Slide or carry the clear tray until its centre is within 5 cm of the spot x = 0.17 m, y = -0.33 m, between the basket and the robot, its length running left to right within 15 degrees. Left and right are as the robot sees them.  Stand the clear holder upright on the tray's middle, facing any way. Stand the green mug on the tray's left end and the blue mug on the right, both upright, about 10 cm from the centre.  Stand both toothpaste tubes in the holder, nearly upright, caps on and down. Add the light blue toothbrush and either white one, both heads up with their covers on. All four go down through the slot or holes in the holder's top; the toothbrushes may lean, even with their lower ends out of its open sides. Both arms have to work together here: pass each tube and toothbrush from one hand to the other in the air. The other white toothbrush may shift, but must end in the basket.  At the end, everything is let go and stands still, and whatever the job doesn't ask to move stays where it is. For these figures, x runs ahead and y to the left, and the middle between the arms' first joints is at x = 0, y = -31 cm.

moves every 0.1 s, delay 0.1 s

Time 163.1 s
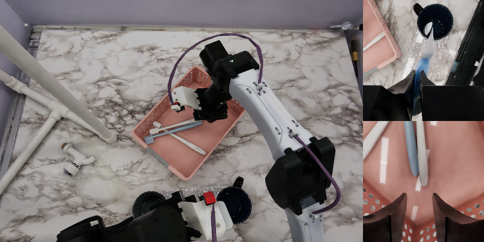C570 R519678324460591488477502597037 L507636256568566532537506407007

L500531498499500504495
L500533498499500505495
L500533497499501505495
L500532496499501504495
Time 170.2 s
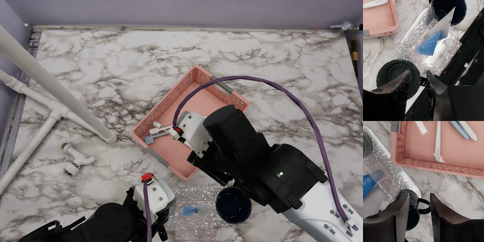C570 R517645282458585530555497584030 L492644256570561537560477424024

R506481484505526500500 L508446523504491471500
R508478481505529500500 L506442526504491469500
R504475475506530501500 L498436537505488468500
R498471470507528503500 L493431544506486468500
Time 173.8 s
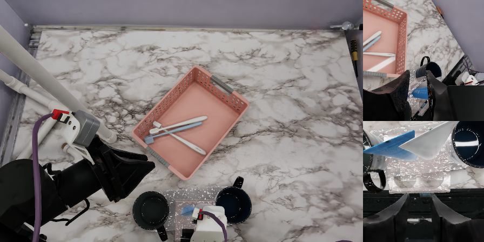C570 R510661242500577563600503495030 L485616279577525558560442445024

R500500512508500497500
R500498508506500498500
R500497505504500499500
R500498502
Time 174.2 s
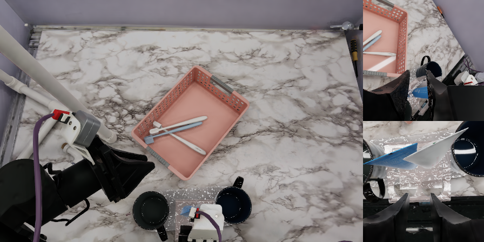C570 R510661245503573568600501495030 L485617279577526558561442445024

hold
hold
hold
hold
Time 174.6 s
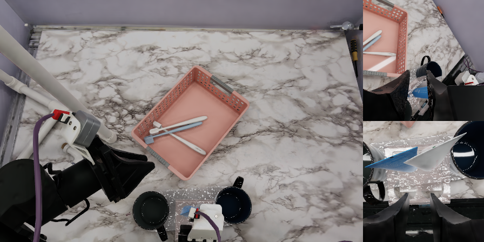C570 R510661246503572569600500495030 L485616279577526558561443445024

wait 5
R496504501499498501500
R493509503499497502500
R493510503499497502500
R496513504499498502500
R498514504
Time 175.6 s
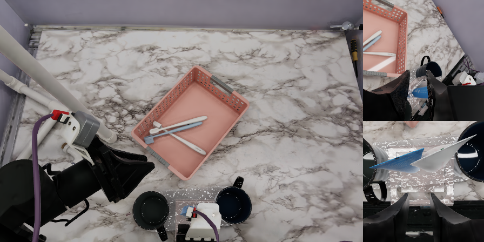C570 R509662246501572569600501498030 L485616279577525558560443445024

R499514504
R499511503
R499511502499499501500
R500512502
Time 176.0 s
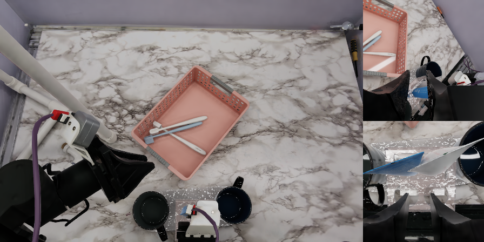C570 R509665247500572570600501498030 L485616279577525558560443445024

R501513502499500500500
R501512502
R500509502
R501508501
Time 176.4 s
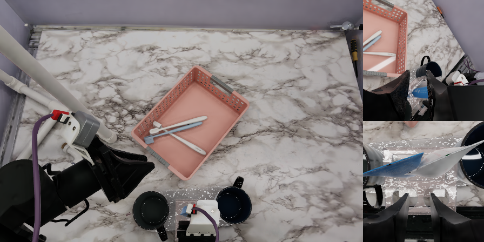C570 R509666248500572570600501499030 L485616279577525558560443445024

R501508501
R501508500
R501507500
R501507500
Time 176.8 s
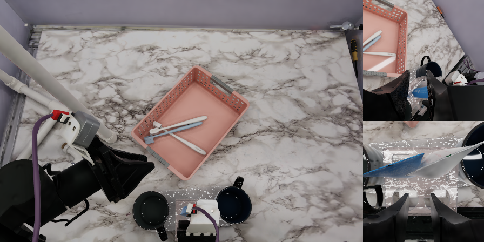C570 R509667248500572570600501499030 L485616279577525558560443445024

R501506500
R500505500
R500503499
hold
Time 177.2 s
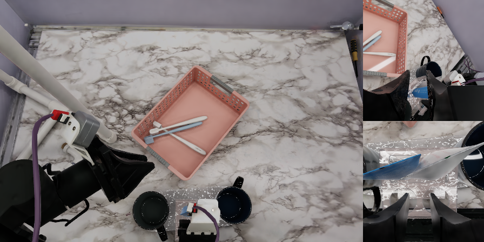C570 R510668248500572570600501498030 L485616279577525558560443445024

hold
hold
hold
R500500500499500500470
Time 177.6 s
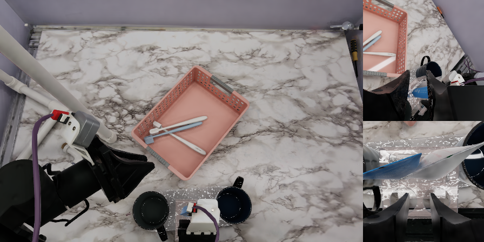C570 R509668248500572569600501498030 L485616279577525558560443445024

R500500500499500500470
R500500499499500500482
R500500499499500500485
R500500499499500500485
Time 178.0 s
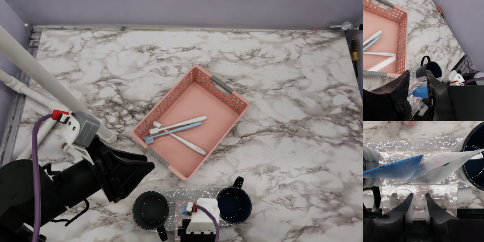C570 R510668248500572569600501499016 L485616279577525558560443445024

R500500499499500500485
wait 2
R498500500
R497500501499498500490
R495499504500497500490
R494499506500495500490
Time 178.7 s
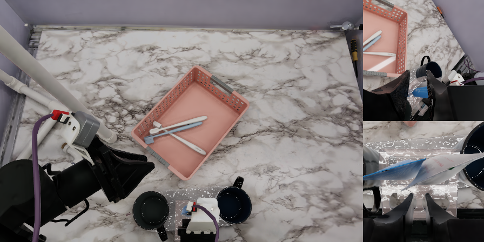C570 R509668248500572569600501499016 L485616279577525558560443445024

R493499509500495500490
R493499511501495501490
R493499512501496501490
R494499512502497501490
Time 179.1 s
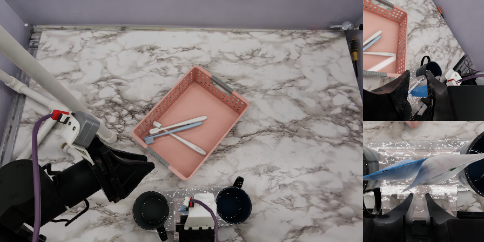C570 R509668250498574568600500502016 L485616279577525558560443445024

R495499511502498501490
R496499511
R497499512
R498499512
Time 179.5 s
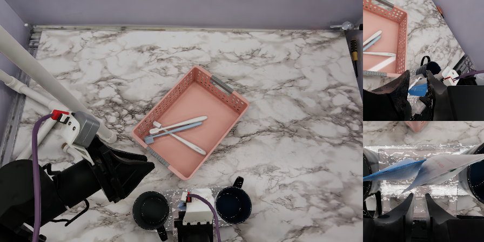C570 R508668252497574567600500505016 L485616279577525558560443445024

R498499510503500501490
R499499507503500501490
R499499506503500501490
R499499506503500501490
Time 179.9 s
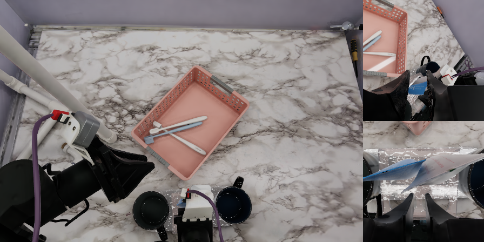C570 R508668253497574567600500505016 L485616279577525558560443445024

R499499505503500501490
R500500505
R500500504
R500500504
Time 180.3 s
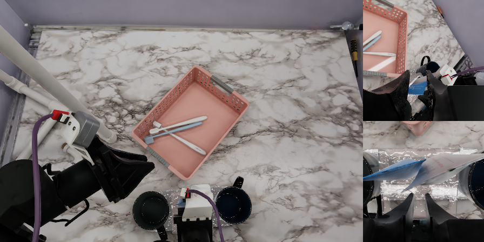C570 R507668254496574567600500506016 L485616279577525558560443445024

R500500504
R500500504
R500500504
R500500504
R500499504
R500500504
R500500504
R501500504502502501519
R501500504502502500519
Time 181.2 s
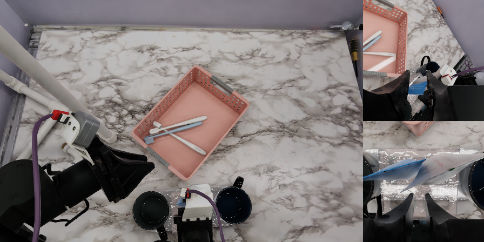C570 R507668254495574567600501506016 L485616279577525558560443445024

R503498503502502499517
R506495500502502498500
R508485495501502497500
R511476490501502496500
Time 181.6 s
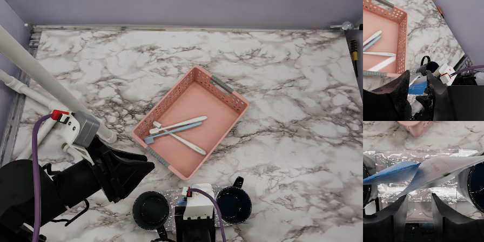C570 R508669254496574567600500505034 L485616279577525558560443445024

R519465488499506497500
R525456488498509498500
R537449491495515501500
R549446493493519502500
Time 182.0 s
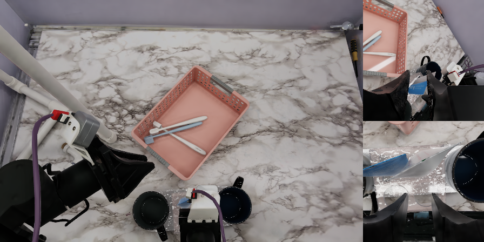C570 R512663252502575566600497500034 L485616279577525558560443445024

R550451499491520503500
R547457504489520504500
R535469514489519505500
R523479522489517506500
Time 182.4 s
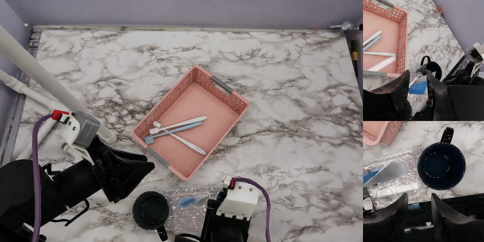C570 R524650255511579561598501480034 L485616279577525558561443445024

R511490528491514506500
R502498532492511506500
R493503532493507505500
R488507535493507505500
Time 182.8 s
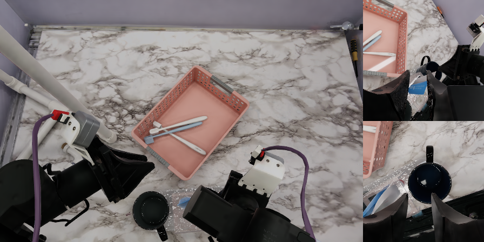C570 R532649265519583552592503460034 L485616279577525558561443445024

R486507537494507506500
R486507539495507506500
R487502527497504506500
R487502528497504505500
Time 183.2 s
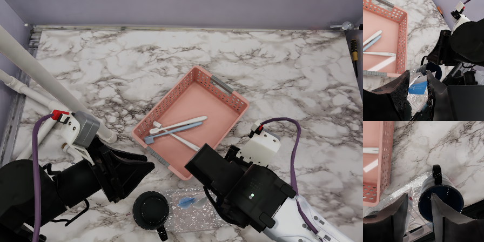C570 R532655277524587544586502449034 L485616279577525558561443445024

R487503530497505505500
R487505539496508505500
R489510542495509504500
R488511541495509504500
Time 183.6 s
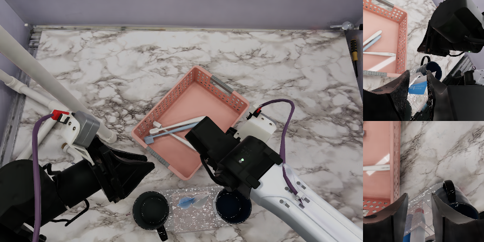C570 R531659288527588539581501442034 L485616279577525558561443445024

R487508533497506505500
R487509526498505505500
R488509519499504505500
R488505514500502505500
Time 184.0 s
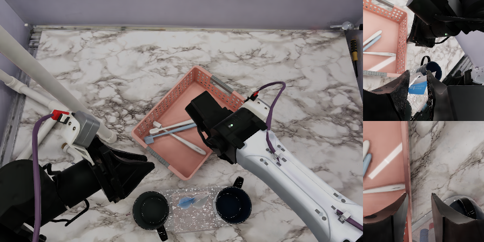C570 R531665298529590533576499435034 L485616279577525558561443445024

R489506509500501505500
R490510505500501504500
R491510502499500503500
R493508499
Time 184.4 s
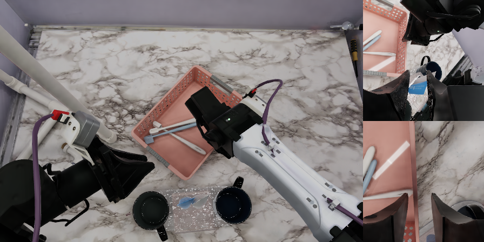C570 R530668302528590534575501434034 L485616279577525558561443445024

R495509496
R496509495
R496510494
R496509495
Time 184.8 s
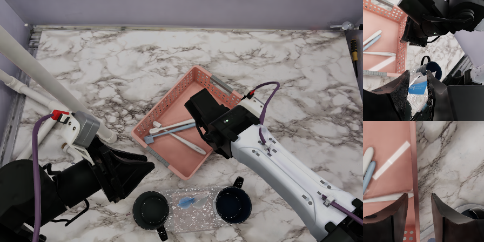C570 R530671302528590534575501434034 L485616279577525558561443445024

R495509496
R495507496
R495504497
R495502497
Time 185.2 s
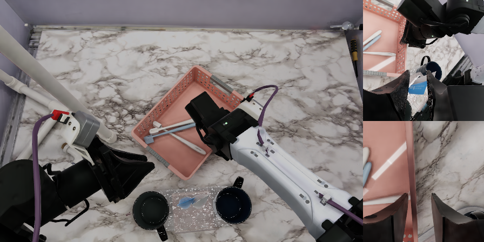C570 R530673301528590534575501434034 L485616279577525558561443445024

R495501496
R496501496497500501500
R496501495497500501500
R496501496497500501500
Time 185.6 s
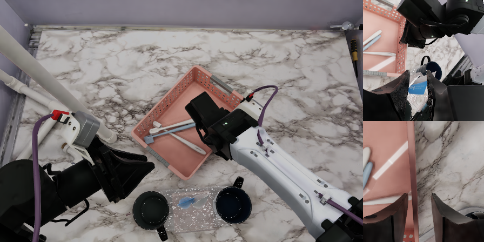C570 R530673302527590534575502434034 L485616279577525558561443445024

R497499496
R498497497
R498496499
R498496501
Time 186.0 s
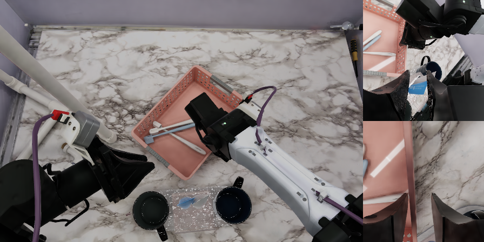C570 R529674300527591531575500434034 L485616279577525558561443445024

R498496502
R498497502
hold
hold
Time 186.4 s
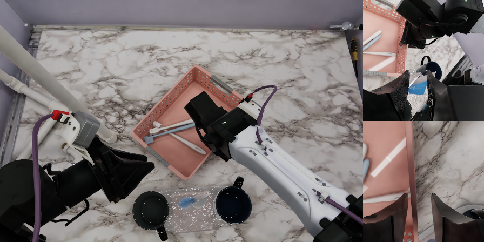C570 R529674301527591531575501434034 L485616279577525558561443445024

hold
hold
R496500503500501499466
R492500506500501499466
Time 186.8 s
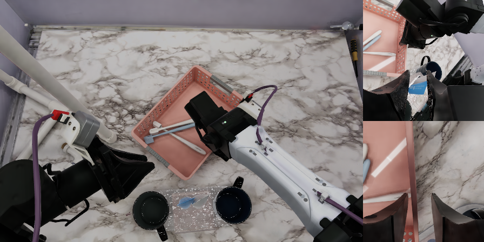C570 R529673301527591531575501434027 L485616279577525558561443445024

R492500506500501499479
R494503503499502498495
R496504500498502498495
R496503499498502497495
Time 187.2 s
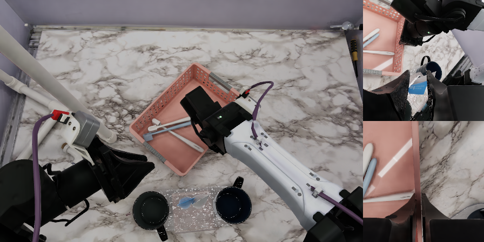C570 R526672304526591532573503432006 L485616279577525558561443445024

R496503499498502497495
R496503498499502497495
R496504498499502497495
R498504498499501497495
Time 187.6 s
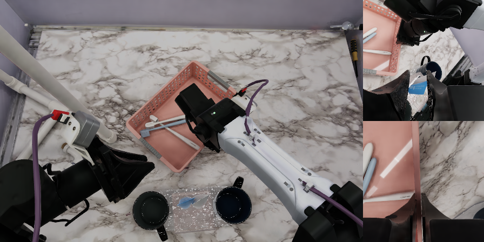C570 R523672305526591531571503430006 L485616279577525558561443445024

R500503498499500497495
R503503497499499497495
R504503496498499497495
R504503496498499497495
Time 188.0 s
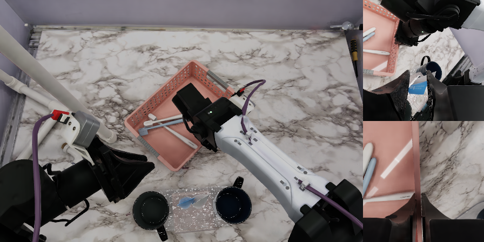C570 R522673306527591531571503429006 L485616279577525558561443445024

R504503496499499497495
R504503497499499497495
R503503497
R503503497
R503503498
R503503498
R503503498
R503502498
R503502498
R503502498
R503502498
R503502498
R504502497499500498529
R505502496498500498529
R505495495498500498525
R501484499499500501500
R497470504501499504500
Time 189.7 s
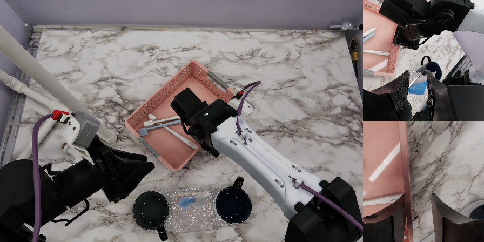C570 R525675302533590527572495430034 L485616279577525558561443445024

R493459507502497505500
R487458514504490507500
R485463518506484509500
R484474518505478509500
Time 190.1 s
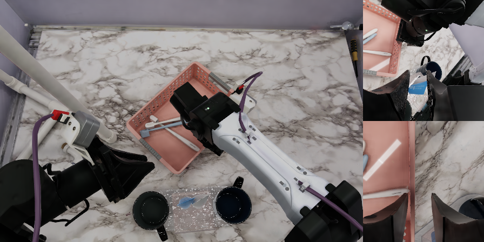C570 R525668302534590527575491435034 L485616279577525558561443445024

R482478520506475510500
R480478522507473512500
R479479522507472513500
R479478520506471514500
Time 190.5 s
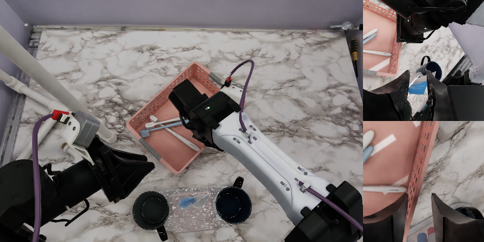C570 R525668304530590531588487455034 L485616279577525558561443445024

R478475521506471515500
R479473523507472515500
R479472523507472515500
R479473522507471516500
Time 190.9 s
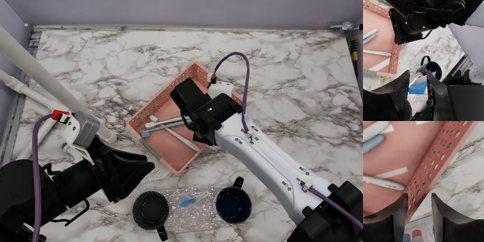C570 R523669306520592534597486481034 L485616279577525558561443445024

R479473522507471516500
R478473523507471517500
R476472525508471517500
R475473526508470517500
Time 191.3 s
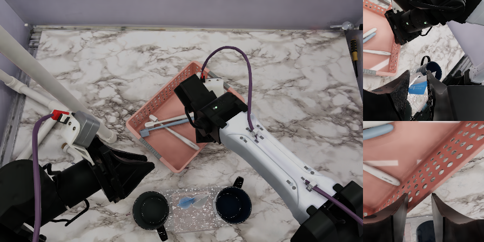C570 R523669307511594533599486507034 L485616279577525558561443445024

R475473526509470517500
R475475525508469517500
R475476524507468517500
R475477523507468517500
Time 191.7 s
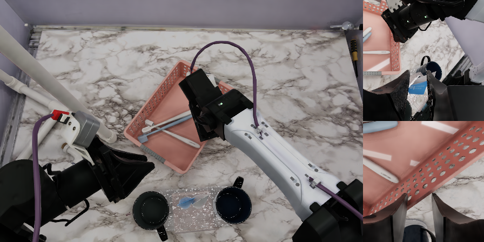C570 R523669310501594533594488532035 L485616279577525558561443445024

R474479523506467516500
R473481523506467516500
R472483523506467516500
R473486524505467516500
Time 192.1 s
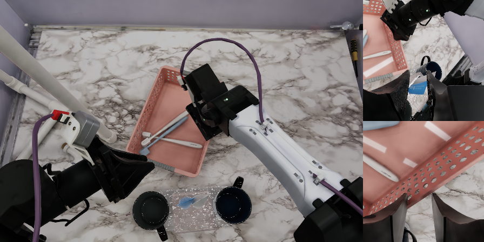C570 R522669312490595530582491556035 L485616279577525558561443445024

R474489524505467516500
R475492523504467515500
R476495520503466514500
R477497518502466513500
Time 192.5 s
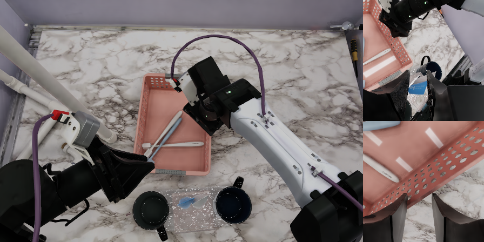C570 R520669316480595526565493576036 L485616279577525558561443445024

R478500516500466512500
R480503513499466512500
R481506511498466511500
R483509508497466511500
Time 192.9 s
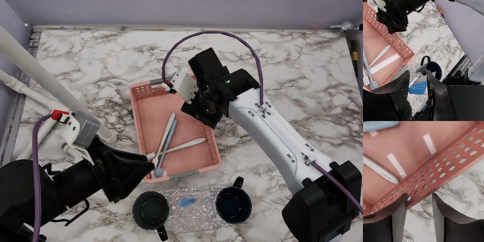C570 R518670321473594520542494590036 L485616279577525558561443445024

R484511507496466510500
R485514505495465510500
R486516503494465509500
R486519502494467509500
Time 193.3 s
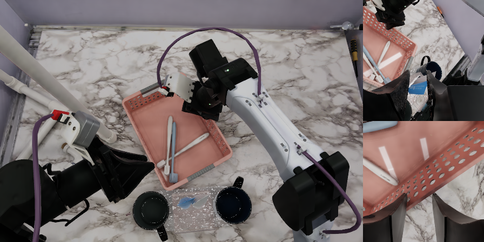C570 R517670325468594512517493598037 L485616279577525558561443445024

R487521499493469508500
R488521496492474508500
R488522495492477508500
R488523494492480508500
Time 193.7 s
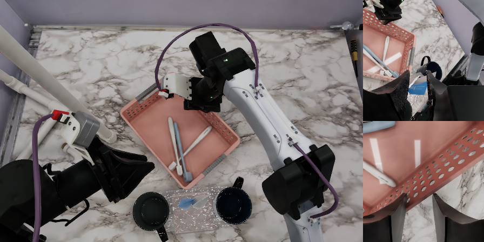C570 R516670330466594507496492600037 L485616279577525558561443445024

R488524494491481507500
R488526495491482507500
R489526495491485507500
R491526491490489507500
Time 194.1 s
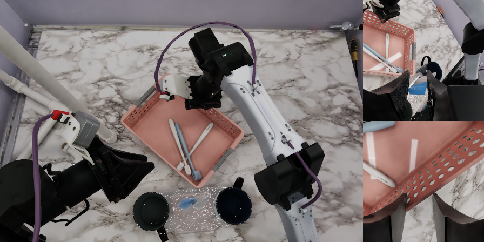C570 R516670332467594503483491598037 L485616279577525558561443445024

R491526490490492508500
R490525491490493508500
R490526491490494508500
R490525491490495508500
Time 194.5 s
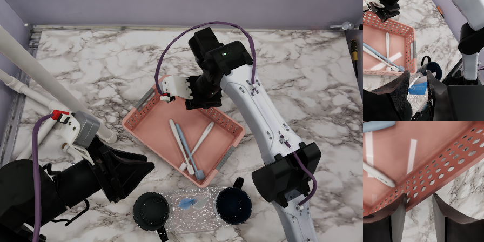C570 R516670332466594501479491597037 L485616279577525558561443445024

R490525491490495508500
R490526492490496508500
R490525491490496508500
R490525491490496508500
R490526491490496508500
R490526491490496508500
R490525492490496508500
R490526491490496508500
R500500500500500500500
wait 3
